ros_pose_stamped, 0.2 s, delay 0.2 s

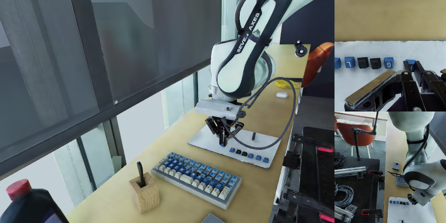R 574 -47 34, 0 0 -100, 100 -3 0, 14. Camera 352 557 450, 56 -72 -41, -81 -57 -9
pose: {position: {x: 0.5739, y: -0.0469, z: 0.0342}, orientation: {x: -0.716, y: -0.698, z: -0.001, w: 0.000}}
gripper: {position: 0.0137}

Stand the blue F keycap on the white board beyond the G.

pose: {position: {x: 0.5730, y: -0.0468, z: 0.0275}, orientation: {x: -0.717, y: -0.697, z: -0.001, w: 0.000}}
gripper: {position: 0.0003}
